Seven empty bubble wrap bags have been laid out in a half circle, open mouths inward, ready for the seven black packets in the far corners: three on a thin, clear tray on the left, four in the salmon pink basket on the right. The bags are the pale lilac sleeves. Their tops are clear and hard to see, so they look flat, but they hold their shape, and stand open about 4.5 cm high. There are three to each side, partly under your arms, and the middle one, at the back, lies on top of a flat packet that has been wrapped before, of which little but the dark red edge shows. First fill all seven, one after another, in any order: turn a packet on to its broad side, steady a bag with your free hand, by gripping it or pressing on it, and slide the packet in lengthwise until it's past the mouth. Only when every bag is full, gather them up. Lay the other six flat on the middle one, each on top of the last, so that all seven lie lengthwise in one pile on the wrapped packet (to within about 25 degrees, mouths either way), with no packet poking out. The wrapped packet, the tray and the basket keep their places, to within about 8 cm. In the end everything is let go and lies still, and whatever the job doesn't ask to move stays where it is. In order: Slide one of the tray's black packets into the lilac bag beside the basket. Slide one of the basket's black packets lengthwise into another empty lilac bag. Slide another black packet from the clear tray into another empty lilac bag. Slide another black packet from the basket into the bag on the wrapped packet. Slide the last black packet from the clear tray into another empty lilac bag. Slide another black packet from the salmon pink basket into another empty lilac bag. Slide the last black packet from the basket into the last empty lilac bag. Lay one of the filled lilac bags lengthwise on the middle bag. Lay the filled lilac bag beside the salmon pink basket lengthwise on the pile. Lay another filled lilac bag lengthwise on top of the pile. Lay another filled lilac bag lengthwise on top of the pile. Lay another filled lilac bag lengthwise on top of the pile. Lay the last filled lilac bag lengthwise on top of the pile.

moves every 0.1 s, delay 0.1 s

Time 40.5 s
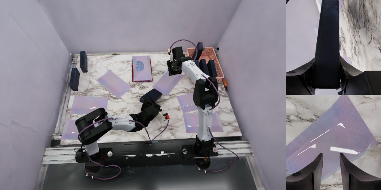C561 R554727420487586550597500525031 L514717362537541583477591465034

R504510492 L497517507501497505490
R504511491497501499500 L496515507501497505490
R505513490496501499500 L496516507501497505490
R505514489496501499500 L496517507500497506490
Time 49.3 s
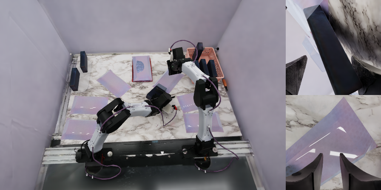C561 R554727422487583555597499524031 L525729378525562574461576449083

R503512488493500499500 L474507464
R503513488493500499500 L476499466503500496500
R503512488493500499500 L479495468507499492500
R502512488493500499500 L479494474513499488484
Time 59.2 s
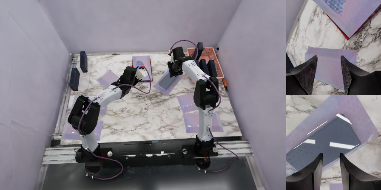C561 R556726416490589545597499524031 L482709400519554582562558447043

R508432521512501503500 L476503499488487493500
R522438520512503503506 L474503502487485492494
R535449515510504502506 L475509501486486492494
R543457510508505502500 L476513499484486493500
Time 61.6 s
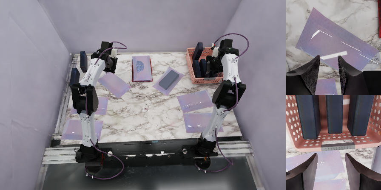C561 R614709410500592540600500499052 L450711414505585552598506481033

R508501524510498499500 L492507488490494498500
R509500523511499499500 L492506489491495498500
R509497524511499499500 L493506490492495499500
R509496524511499499500 L494506490493496499500
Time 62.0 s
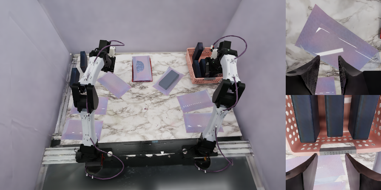C561 R615714410500592538600501499052 L448712415506587548599502485033

R509495525511499499500 L494505490493496499500
R508494525512499499500 L496505491493496499500
R508492524512499498500 L497504491494497500500
R507490523511499498500 L498505490494497500500
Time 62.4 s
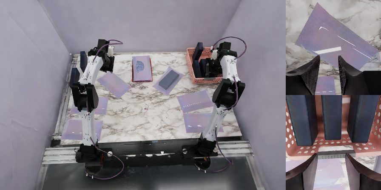C561 R616716411499592538600501499052 L446712415506588547599500487033

R506487523511499498500 L499505488495498501500
R506486523512499498500 L499504489495498501500
R506486523512499498500 L498504490496498501500
R506486521511499499500 L498504491496498501500
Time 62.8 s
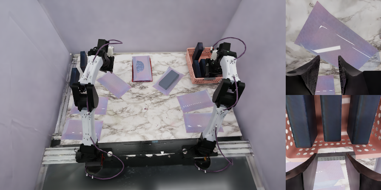C561 R616717412500592539600501499052 L446712414506589545599499488033

R505487517509499499500 L499503493497499501500
R503489512507499499500 L499502495
R502490509505500499500 L499502497
R500493505 L499501498
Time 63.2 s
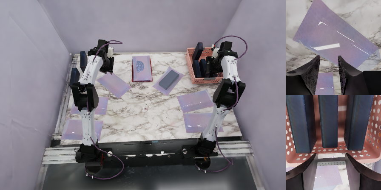C561 R617715416500589545600500500052 L446713413506590542599499489033

R499495502
R499497500
R499499499
R499499498
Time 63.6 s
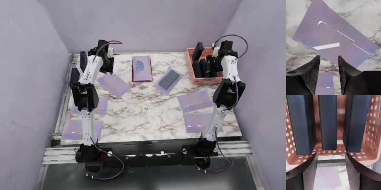C561 R618714417500588547600499500052 L446713412506591542599499489033

R499499498
R499499498
R499499498 L500498501
R499499498 L500498501
R499499498 L500498501
R499499498 L500498501
R499499498 L501498501
R499499498 L501498501
R499499498 L500498501
L500498501
L501498501
R497503499500499500500 L501498501
R495507499 L500498501
R494512500500498500500 L501498501
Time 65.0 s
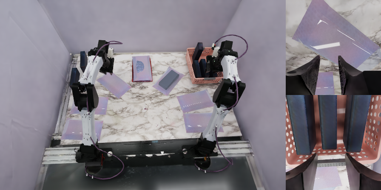C561 R618714417500588547600500500052 L446714412505591541599499489033

R494515501 L501498501
R496519506 L500498501
R497523509502499500500 L501498501
R498526510501499500500
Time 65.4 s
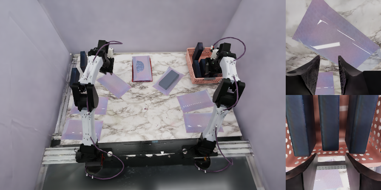C561 R617719416500589545600500500052 L446714412505591541599499489033

R499523509 L500498501
R499526509
R499531507499500501500
R498534506
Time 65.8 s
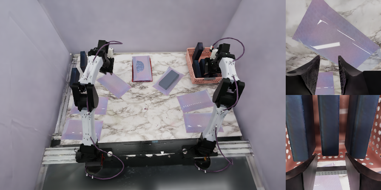C561 R617720418500588548600499501052 L446714412505591541599499489033

R498535506497501501500
R498532504497501501500
R498530504498500501493
R500529504498500501493
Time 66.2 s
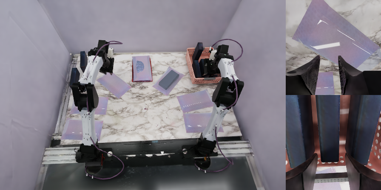C561 R617723419500588548600499501051 L446714412505591541599499489033

R500530505498500501495
R500529504
R500527503
R499523502
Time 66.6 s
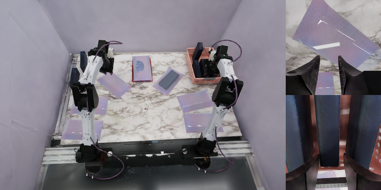C561 R617725420500588548600499501045 L446714412505591542599499489033

R499521502
R499521502
R499521502
R499520501
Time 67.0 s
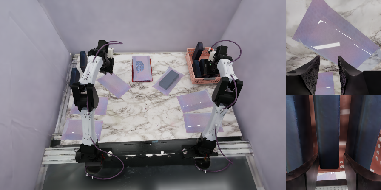C561 R617727420500588548600499501045 L446714412505591542599499489033

R498515499
R499508498
hold
R500498501
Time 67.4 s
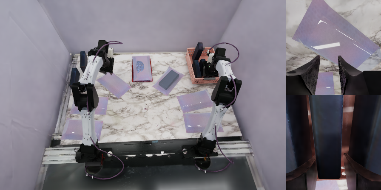C561 R617732420499589546600500501045 L446714412505591542599499489033

R500497501
R500497501
R500497500
R500497500
R500497500
R500498500
R500498500
R500497500
R500498500
R500498500
R501498500
R501498500
R500498501
R500498501
R500498500
R501498500501500500495
R500498501501500500495
R500498501501500500495
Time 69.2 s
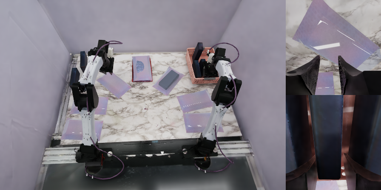C561 R617732420499589546600500501043 L446713412505591542599499489033

R499498501501500500495
R500498500501500500495
R500498500500500500495
R500498500500500499495
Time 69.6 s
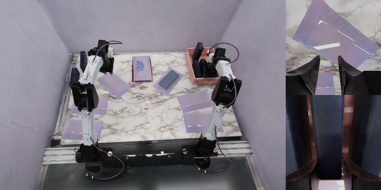C561 R617732420499589546600501501036 L446713412505591542599499489033

R500498500500500499495
R500498500500500499495
R501498500500500499495
R501498500500500499495
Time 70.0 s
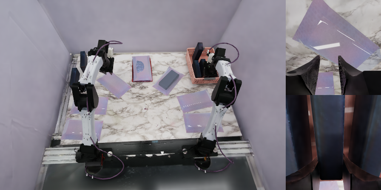C561 R617732420499589546600501501034 L446713412505591542599499489033

R501492501504500499509
R501487502507500499500
R501482503511500499500
R501478505515500500500
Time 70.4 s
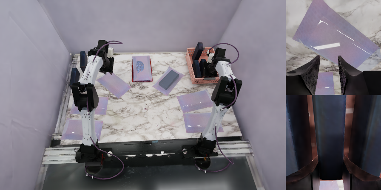C561 R617732419499588547600500501034 L446713412505591542599499489033

R501474509519499500500
R501471513522499500500
R503470516525500500500
R504470518526500501500
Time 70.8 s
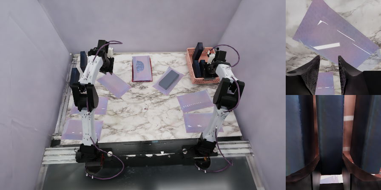C561 R615729418499582557600499502034 L446713412505591542599499489033

R506470518528500501500
R506468520529500501500
R506466521531500500500
R506465521532500500500
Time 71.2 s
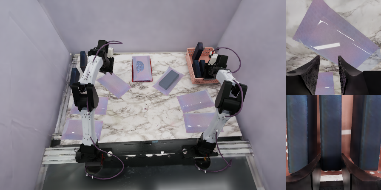C561 R615726419499571571600500501034 L446713412505591542599499489033

R506464521533500500500
R506463521534499500500
R507462521535499499500
R507460521536499499500
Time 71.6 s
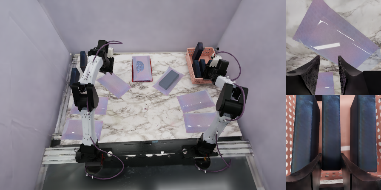C561 R615723420499554584600501501034 L446713412505591542599499489033

R506459520537500499500
R506458518538500498500
R506462516531500498500
R506469513522499498500
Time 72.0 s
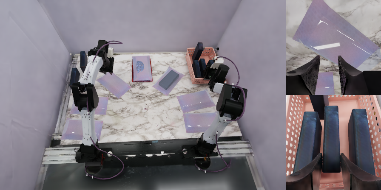C561 R615718423499530595600501500034 L446713412505591542599499489033

R506481509513499499500
R505496504506499500500
R505503502503500501500
R505506501
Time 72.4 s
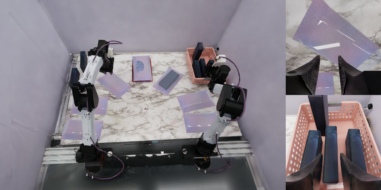C561 R615710426499515599600499501033 L446713412505591542599499489033

R505508501
R503511500
R500509500
R499505500
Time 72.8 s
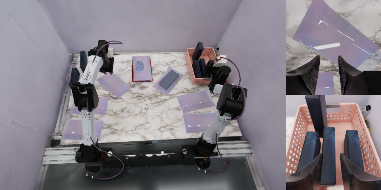C561 R617711426499514599600500501033 L446713412505591542599499489033

hold
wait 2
R499502498492500500490
R498502496485500500490
R498503495478500500500
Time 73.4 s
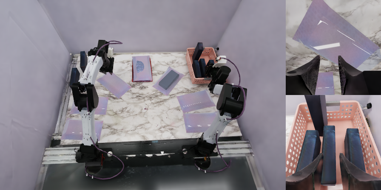C561 R616713426499517599600501501027 L446713412505591542599499489033

R499493496476500498505
R499484496476500496520
R499483492475500496519
R497488489474500496520
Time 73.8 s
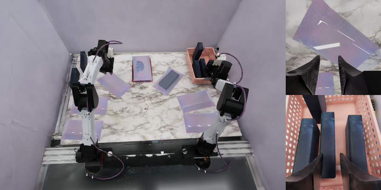C561 R617716426499538593600503500037 L446713412505591542599499489033

R496493486472500496510
R496496484471499496507
R496500483470499497500
R496509482468499497500
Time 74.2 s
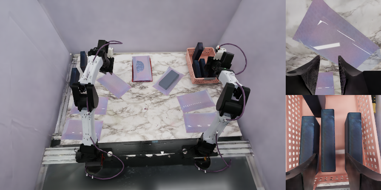C561 R617710426500555583600502499052 L446713412505591542599499489033

R495518478465499498500
R495519477471499498500
R495513478479499498500
R496507479486499498500
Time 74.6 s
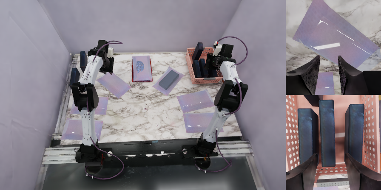C561 R617713425500573568600502499052 L446713412505591542599499489033

R497500486492498497500
R499495493496498497500
R499494496497498497500
R499493498498498497500
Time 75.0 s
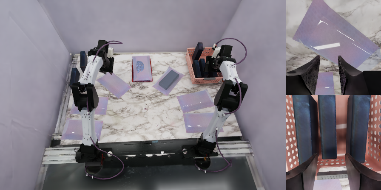C561 R616715421500578562600502499052 L446713412505591542599499489033

R499495499
R499499499
R500502498
hold
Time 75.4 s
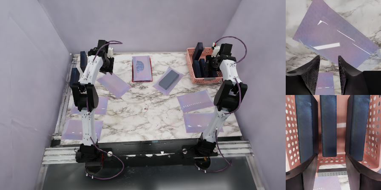C561 R616713421500579561600499500052 L446713412505591542599499489033

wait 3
R498506502502501502500
R496512504502501503500
R496515504502501503500
R496517503502500503500
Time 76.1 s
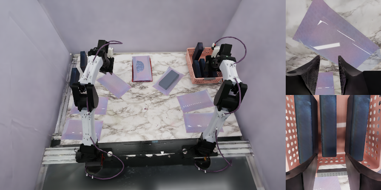C561 R616714421500579561600499500052 L446713412505591542599499489033

R497521507502501502500
R498526510
R498522509
R498523509
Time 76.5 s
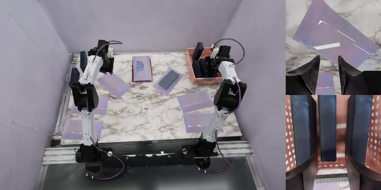C561 R616718422501578562600499501052 L446713412505591542599499489033

R497521507
R497519508501501501500
R497517506
R497516505500501502493
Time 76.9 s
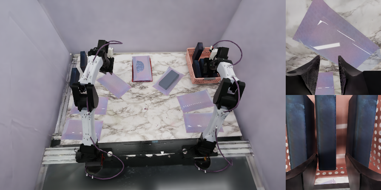C561 R617723424501578562600499501052 L446713412505591542599499489033

R497515504500501502493
R498515504499501501495
R498515505
R498514505
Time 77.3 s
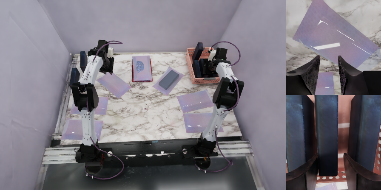C561 R616726424500579561600499501046 L446713412505591542599499489033

R498508506
R499503506
R499500505
R500500505
